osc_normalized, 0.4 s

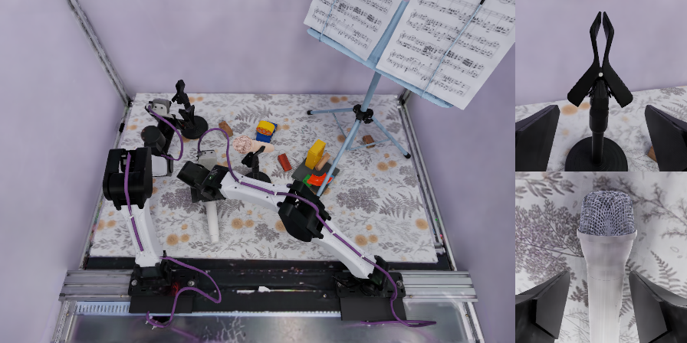R 289 195 37, 50 22 -84, 20 -97 -13, 59. L 558 293 181, 95 -22 21, -24 -97 5, 84. Camera -172 11 989, 50 1 -87, 1 -100 -1

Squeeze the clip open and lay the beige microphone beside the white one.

[0.010, 0.036, 0.334, 0.139, -0.068, 0.001, -0.37, 0.002, 0.000, -0.003, -0.007, -0.003, 0.000, -0.91]
